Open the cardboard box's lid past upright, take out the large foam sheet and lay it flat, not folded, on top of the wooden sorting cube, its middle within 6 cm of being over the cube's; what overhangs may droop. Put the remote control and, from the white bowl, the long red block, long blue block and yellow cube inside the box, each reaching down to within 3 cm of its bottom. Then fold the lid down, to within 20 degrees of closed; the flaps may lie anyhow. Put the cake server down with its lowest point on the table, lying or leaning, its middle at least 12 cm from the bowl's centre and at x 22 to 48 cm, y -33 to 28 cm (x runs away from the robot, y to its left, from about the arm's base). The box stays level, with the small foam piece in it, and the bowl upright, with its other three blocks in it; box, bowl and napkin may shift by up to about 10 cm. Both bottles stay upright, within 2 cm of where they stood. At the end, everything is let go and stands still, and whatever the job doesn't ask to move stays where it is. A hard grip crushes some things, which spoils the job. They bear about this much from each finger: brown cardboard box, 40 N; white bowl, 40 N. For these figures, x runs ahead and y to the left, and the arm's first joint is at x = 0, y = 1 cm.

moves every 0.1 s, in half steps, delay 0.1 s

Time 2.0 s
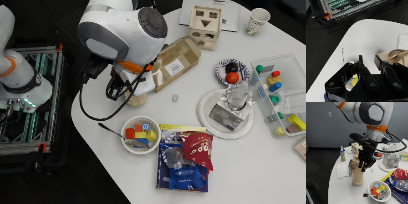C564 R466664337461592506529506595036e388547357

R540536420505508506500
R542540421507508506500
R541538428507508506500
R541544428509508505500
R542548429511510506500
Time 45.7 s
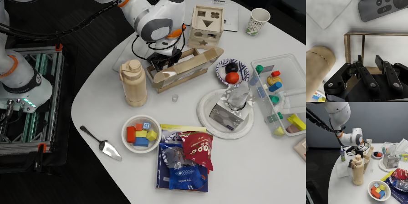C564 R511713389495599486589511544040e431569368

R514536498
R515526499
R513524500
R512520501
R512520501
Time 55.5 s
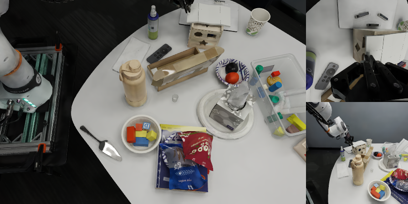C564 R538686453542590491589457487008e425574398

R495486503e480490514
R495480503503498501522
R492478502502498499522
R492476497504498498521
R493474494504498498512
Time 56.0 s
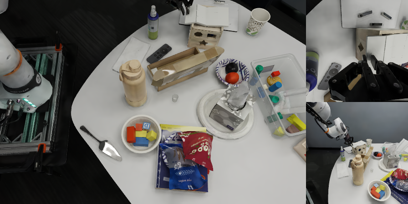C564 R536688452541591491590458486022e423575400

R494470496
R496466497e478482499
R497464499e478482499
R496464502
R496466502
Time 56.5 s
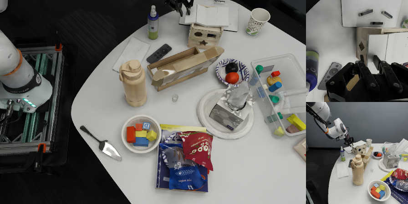C564 R536689452541591491589458485030e422574401

R498466501
R497468499
R495476498
R495486498
R496498500
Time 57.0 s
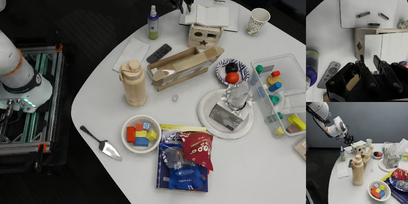C564 R536685452542590493589457486030e421573400

R497504499
R500506500
R503504501
R504502503
R504500503
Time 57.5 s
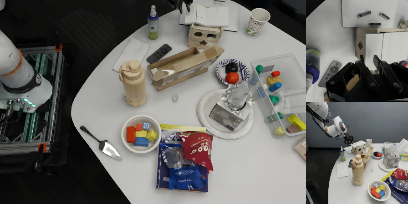C564 R535685452542591493590458486030e420571400

R504500503
R504500503
R505500502
R505500502
R494482501
R482462500
R471434500498494501500
R459414497496486502500
R451414490492472506500
R448424483488462508500
R445438477487454510538
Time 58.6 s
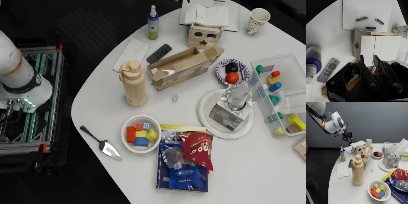C564 R533673454543590496590456495030e416567397

R443448474487450510538
R442454465487450510535
R440456462487448510527
R438460458487448510518
R439464456486446509509
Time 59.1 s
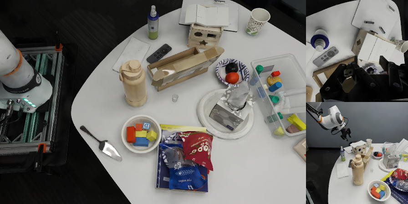C564 R526664451540592503588461526063e410559388

R439472451486446509500
R441478450486446509500
R444488447488448508500
R448494445488448508500
R452502445488446508500
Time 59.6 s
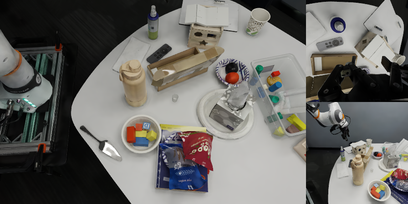C564 R518660444534594508575468557068e405554380

R455508446487446506500
R461516450487446506500
R464522453489446505500
R470530455489446505500
R475534456489446505500
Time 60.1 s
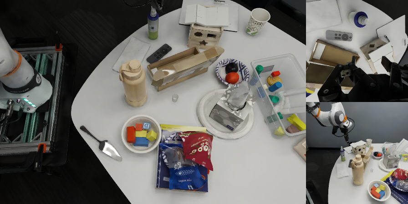C564 R513663435526596511552476582068e402552376

R479540461489446505500
R484544466489446505500
R486550471489446505500
R490556474489446505500
R494560478489446505500
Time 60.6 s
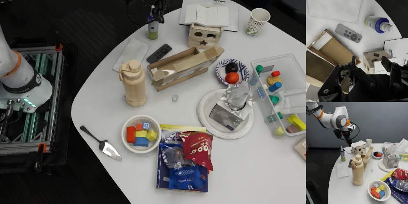C564 R509671428519597512522484596068e403552375

R496562482489446505500
R499564485489446505500
R502564490489446505500
R506562493490448507500
R512562497490448507500
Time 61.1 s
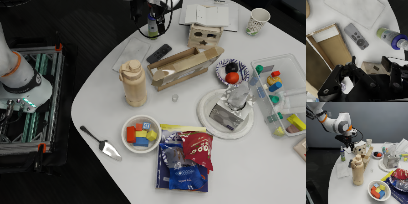C564 R507682424511599510488491599068e409555377

R514562498490446507500
R514564498490446507500
R513564499488446508500
R512564497487446506500
R512562497486446507500
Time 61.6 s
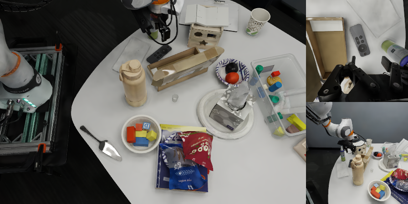C564 R507694424505600507457496590068e416560379

R514556496487450506500
R514544496489460505500
R510536493492472506500
R507530492494480505500
R503524492493484503500
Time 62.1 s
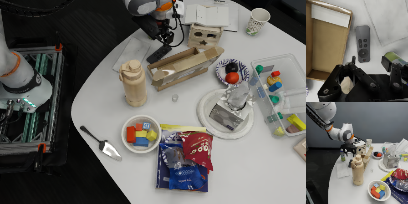C564 R507703423502600503436499577068e423565381

R503522492495488503500
R504520494495490503500
R504518494496490502500
R505520496496490502500
R506516495496492502500
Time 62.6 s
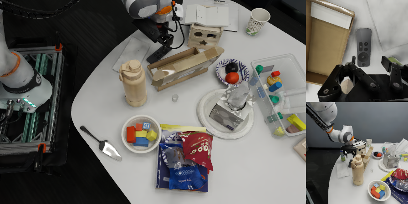C564 R505707423500600501431499573068e425566382

R509512496497494499500
R512506497
R513504499
R513502499
R513502499
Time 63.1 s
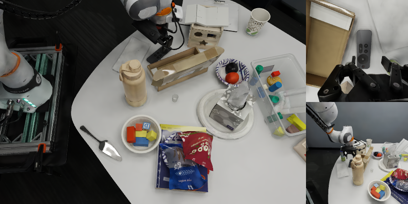C564 R505709422499600500430499571068e425567382

R513502499
R509502500
R505502502
R502502504
hold
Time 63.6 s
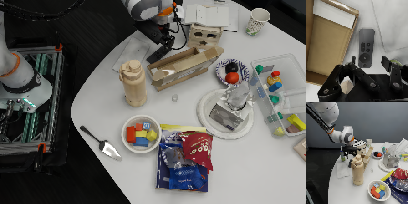C564 R507709422500600500429500570068e426567381

hold
hold
hold
hold
R510516511
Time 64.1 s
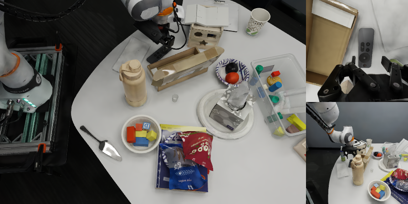C564 R507709422500600500429500571068e427568381

R521534521
R521552521
R517562518
R510552513
R506546508
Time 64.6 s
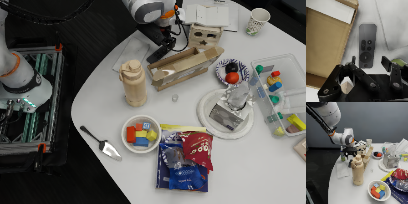C564 R509715424500600500429500571068e431572383

R505538506
R504526505
R502524504
R502522504
R501522502
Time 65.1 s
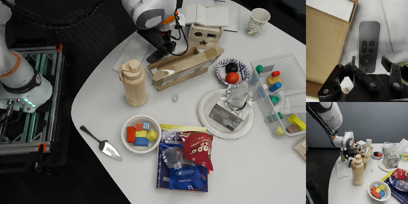C564 R509722425500600501429499571068e434576384

R503518501
R503512501
R503506501
hold
hold
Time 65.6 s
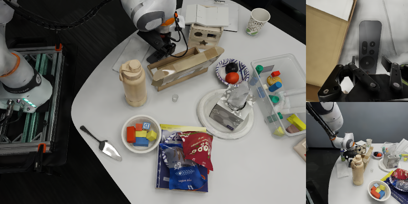C564 R509724425500600501429499571068e435578384

R496500497
R493500494
R489500492
R487500491
R487500491
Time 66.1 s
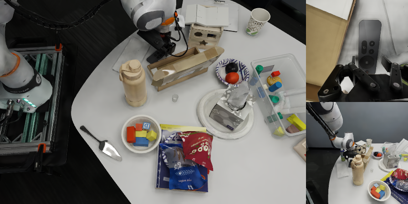C564 R509724425500600500429500571068e435578385

R487500491
R489500490498500501460
R489500492498500501460
R490500494500500500461
R493498494500500500470
R494496496500500500478
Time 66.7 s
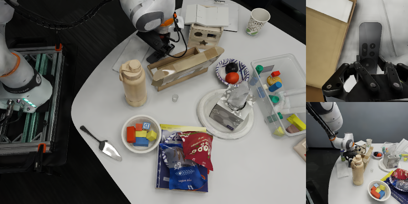C564 R508725425500600500429500571048e435578385

R494496496500500500478
R495496498500500500478
R496496497
R497496499
hold
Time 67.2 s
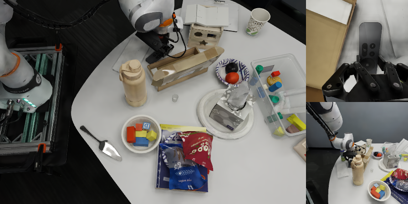C564 R507725424500600500429500571048e435577385

R503496501
R504496503
R504498503
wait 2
R497482499
R494462496
R493426494
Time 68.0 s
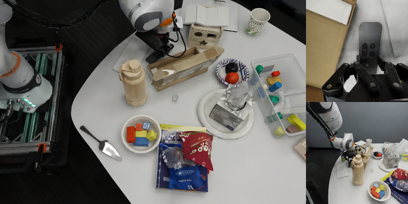C564 R508724424500600500429500571048e434576384

R490398494
R509392481496514502490
R525398468494530501490
R545426455493538499490
R561452447490542498490
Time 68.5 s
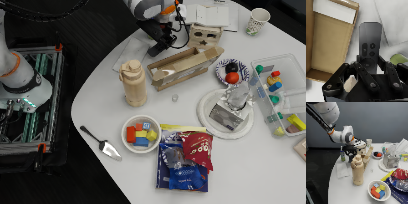C564 R511707422504600499435503576048e427569382

R556476458491534500490
R564492461491532500490
R571500462490534498490
R567508469491530500490
R575520467491532500490
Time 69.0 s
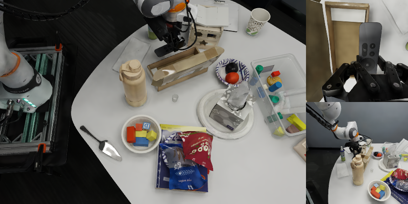C564 R522700413507600494456508589048e427568381

R580530464490534498490
R572532470491530500490
R568552475491528500490
R562566482491526500490
R548560489492518502490
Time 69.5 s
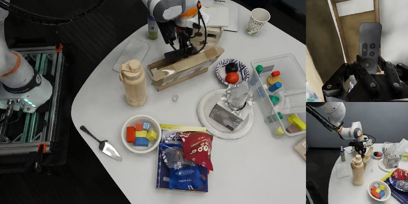C564 R533702406508599489475512596048e432573382

R533562495493510503490
R523560498495504504490
R517560499
R514558498
R515548499
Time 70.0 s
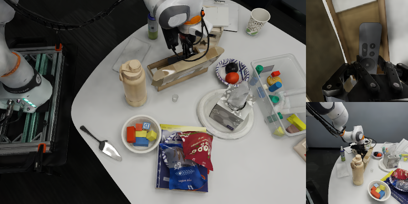C564 R536711404507599487481514597048e437580385

R517546499
R518542500
R517540499
R517540499
R517532499
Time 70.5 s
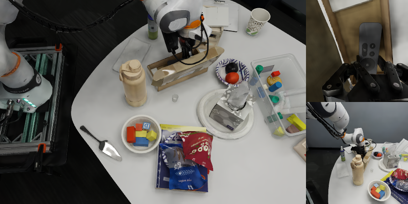C564 R536716404506599486481515597048e439583386

R517526499
R515522499
R515520499
R511520499
R504518498
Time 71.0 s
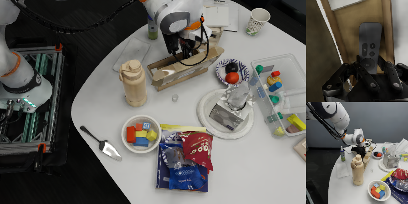C564 R537718404506599486481515597048e440585386

R498514496
R494508496
R494506496500500500514
R494506496500500500509
R494506496500500500509
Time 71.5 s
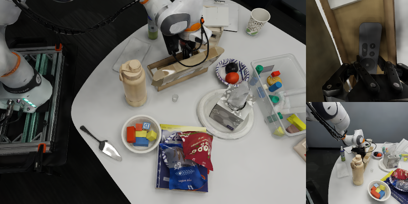C564 R537719404507599485481516597051e440586386

R492506497
R492506497
R492506497
R495504498
R496502500
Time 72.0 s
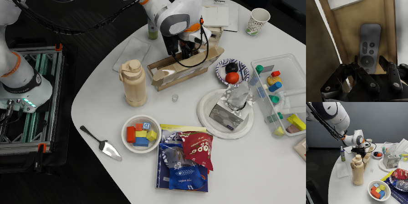C564 R537720403507599485481516597057e440585386

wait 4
R493478503
R486456507
R482418513
R477386517
R460358514499506503500
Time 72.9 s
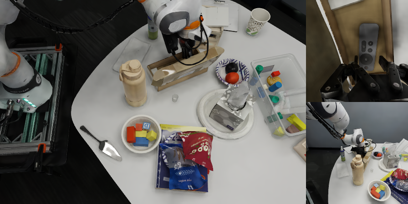C564 R537715405508599486481515597057e438582385

R444344508496510506500
R425348487494512507487
R410356467494512507487
R402380442494512507490
R400400423494514505500
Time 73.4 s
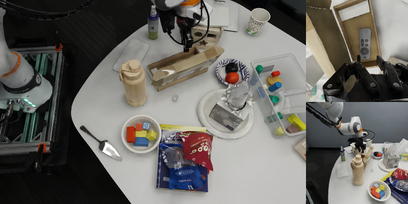C564 R531689405507599485486516598044e427568381

R408424413495512504500
R418442410495512504500
R430456422498510505500
R438466421498510505500
R444470418498510505500
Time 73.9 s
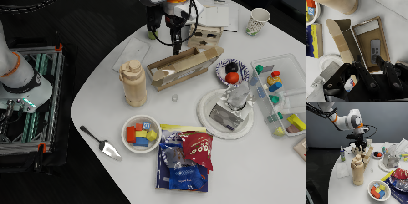C564 R519677390505598482493518598044e413557374

R451474424498508505500
R453478418497508504500
R454480416497506504500
R459484422497506504500
R462488419499506503500
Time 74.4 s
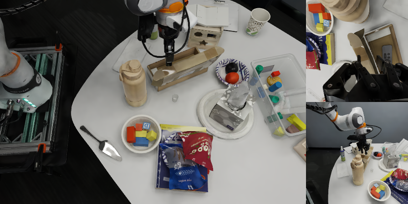C564 R512675375503598480499520598044e407553369

R464492415499506503500
R468494422
R471498419501504502500
R473502415
R477504422500502500500
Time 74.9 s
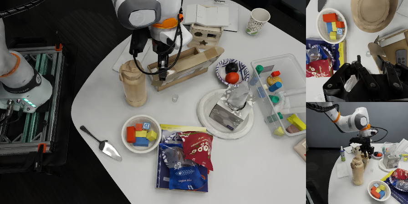C564 R507676360500598478505522598044e403551365

R480508419500502500500
R479512417500504500500
R482512424
R484518419502504499500
R486524418500504500500
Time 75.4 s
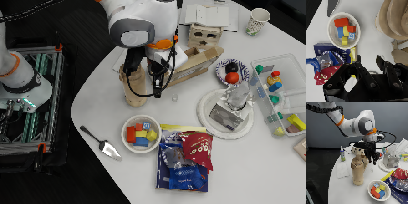C564 R503679344499597477509523597044e403551362

R490526423
R492536422498504501500
R496544420
R498546426498504501500
R501556427499504503500
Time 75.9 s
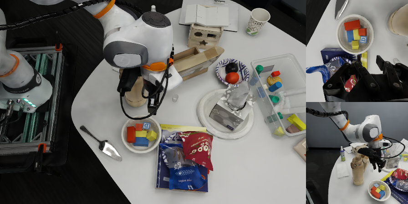C564 R499685330498597477514523596044e405552360

R503560432499504503500
R507560439498504501500
R510544456
R513540467
R516536477
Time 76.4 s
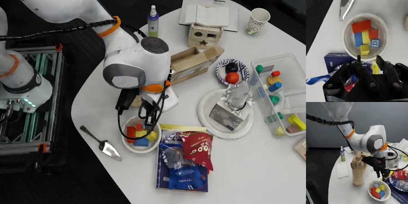C564 R497696320496597476518525595044e413556359

R517534479501502502500
R517532479
R517526481
R520522482
R519518484
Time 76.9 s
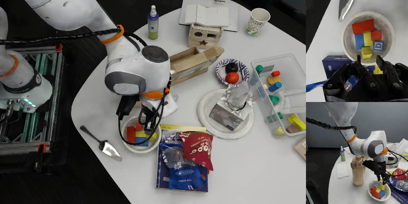C564 R497702318495597475518525595044e418558359

R520512486
R519506489
R515502491
R510498493
R506498495
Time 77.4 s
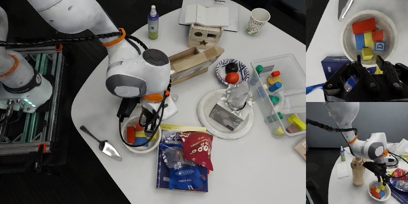C564 R497704318495597475518526595044e419559359

R503498496
R503498496
R503498496
R505498496
R505496496
R505496496
R505496496
R505496496
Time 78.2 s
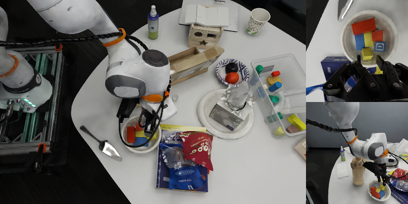C564 R497704318495597476518525595044e419559359

R504498498
R504498500
R504498500
R503498501
hold
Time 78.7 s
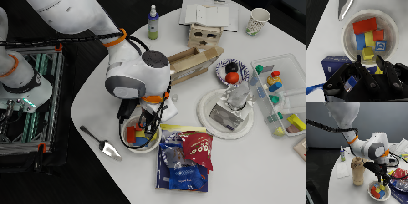C564 R497704317496597476518524595044e419559359

hold
hold
hold
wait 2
R500502500500502491500
R501502502502502481500
